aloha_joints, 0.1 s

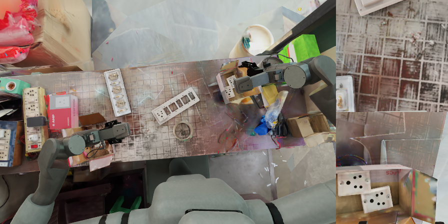R joints 128 61 -128 -99 28 12 63, 464 -255 181, 25 25 -94, 93 21 30, 70. L joints -121 102 122 -131 -22 34 -72, 279 267 112, 12 -40 -91, -98 -17 -5, 57. Camera 266 72 927, 10 -2 -100, -7 -100 1
[-2.105, 1.784, 2.131, -2.278, -0.380, 0.599, -1.250, 0.81, 2.236, 1.057, -2.239, -1.729, 0.491, 0.208, 1.094, 0.99]

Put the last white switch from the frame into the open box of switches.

[-1.957, 1.849, 1.968, -2.236, -0.357, 0.495, -1.335, 0.64, 2.236, 1.057, -2.239, -1.729, 0.491, 0.208, 1.094, 1.00]
